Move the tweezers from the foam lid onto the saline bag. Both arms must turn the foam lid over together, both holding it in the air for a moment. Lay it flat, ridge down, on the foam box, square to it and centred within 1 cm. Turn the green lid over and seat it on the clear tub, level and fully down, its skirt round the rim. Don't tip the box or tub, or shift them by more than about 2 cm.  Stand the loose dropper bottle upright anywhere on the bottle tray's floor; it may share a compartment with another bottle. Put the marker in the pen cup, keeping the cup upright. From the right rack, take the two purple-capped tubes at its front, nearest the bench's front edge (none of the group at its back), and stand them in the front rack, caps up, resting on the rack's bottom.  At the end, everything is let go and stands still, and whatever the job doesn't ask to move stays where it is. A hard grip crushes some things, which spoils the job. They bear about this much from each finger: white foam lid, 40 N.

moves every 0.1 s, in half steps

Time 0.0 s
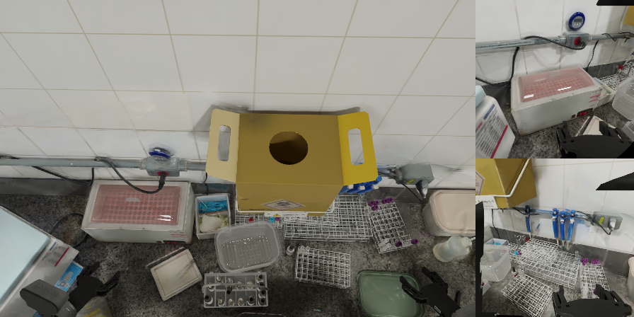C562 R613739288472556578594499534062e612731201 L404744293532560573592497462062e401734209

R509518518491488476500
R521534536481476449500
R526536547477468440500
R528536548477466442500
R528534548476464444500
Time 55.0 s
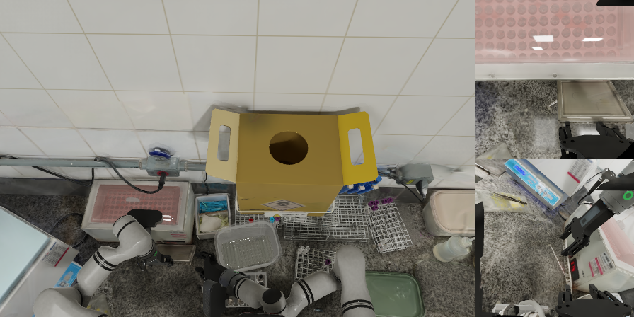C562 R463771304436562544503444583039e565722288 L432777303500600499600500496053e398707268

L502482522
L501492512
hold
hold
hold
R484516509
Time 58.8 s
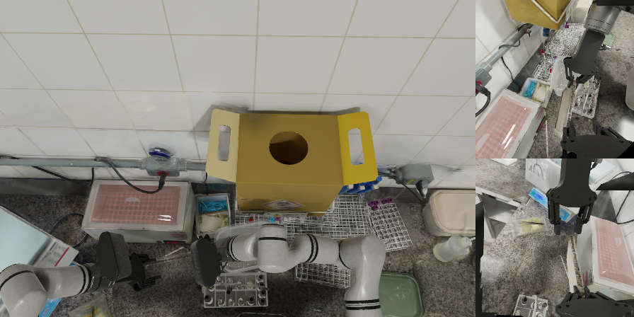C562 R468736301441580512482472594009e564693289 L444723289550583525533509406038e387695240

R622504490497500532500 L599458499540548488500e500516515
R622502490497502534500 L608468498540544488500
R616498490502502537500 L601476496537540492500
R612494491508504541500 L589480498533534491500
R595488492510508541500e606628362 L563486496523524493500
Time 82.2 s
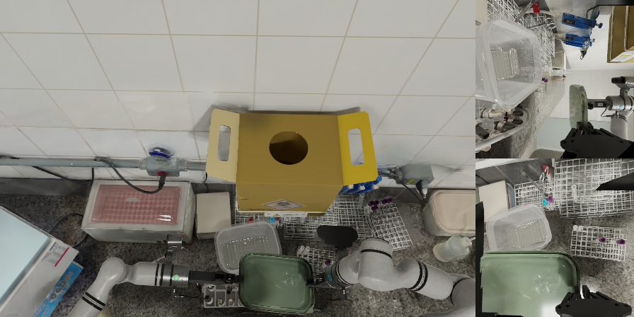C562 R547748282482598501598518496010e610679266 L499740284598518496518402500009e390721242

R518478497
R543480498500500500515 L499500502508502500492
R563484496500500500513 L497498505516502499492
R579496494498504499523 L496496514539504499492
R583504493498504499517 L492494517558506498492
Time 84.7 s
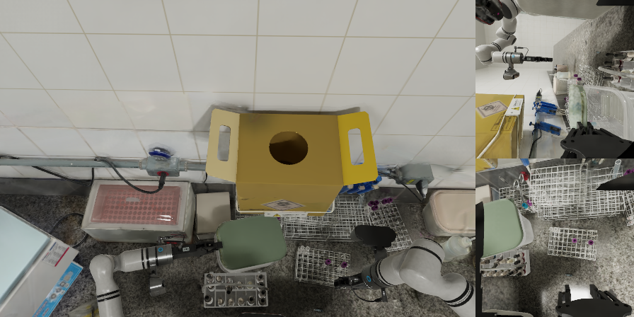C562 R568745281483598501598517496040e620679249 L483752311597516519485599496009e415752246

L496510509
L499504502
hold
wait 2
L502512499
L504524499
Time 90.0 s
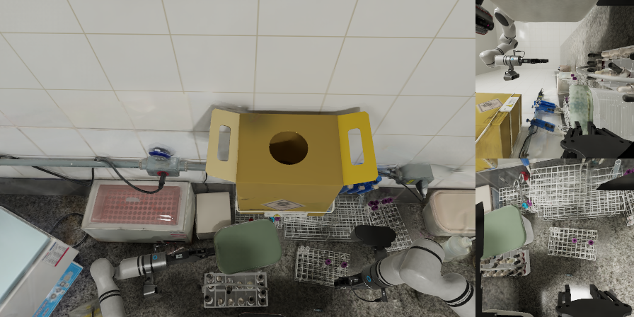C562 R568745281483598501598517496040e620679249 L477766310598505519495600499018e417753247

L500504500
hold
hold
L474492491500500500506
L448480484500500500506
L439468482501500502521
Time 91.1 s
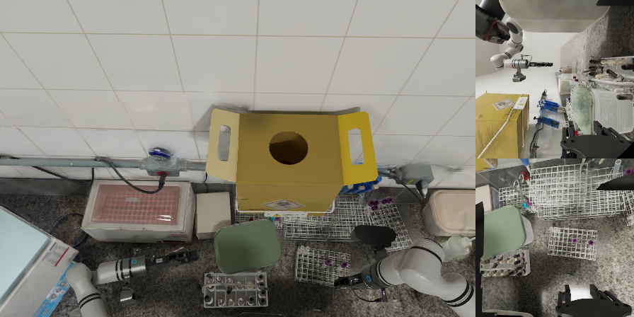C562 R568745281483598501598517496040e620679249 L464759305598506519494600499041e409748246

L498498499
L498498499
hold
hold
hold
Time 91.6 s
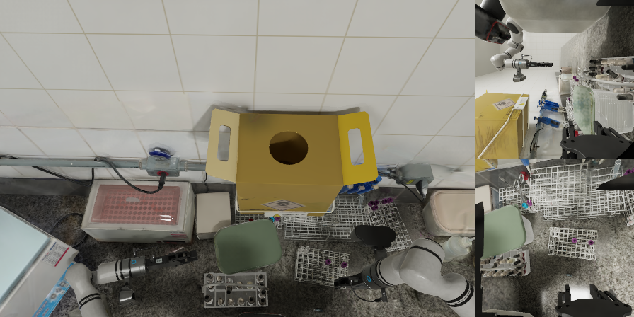C562 R568745281483598501598517496040e620679249 L463759305598506519495600499041e409748245

hold
hold
hold
hold
hold
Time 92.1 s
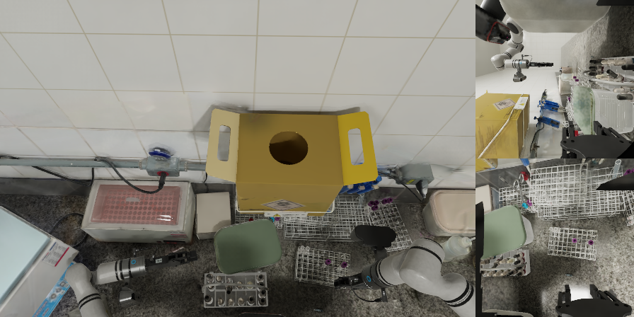C562 R568745281483598501598517496040e620679249 L463759305598505519495600499041e409748245

hold
hold
hold
hold
hold
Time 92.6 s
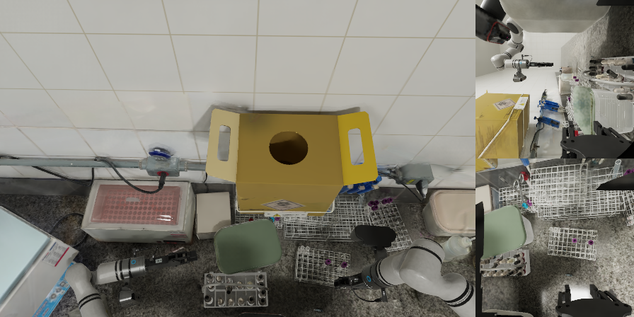C562 R568745281483598501598517496040e620679249 L463759305598505519495600499041e409748245

done
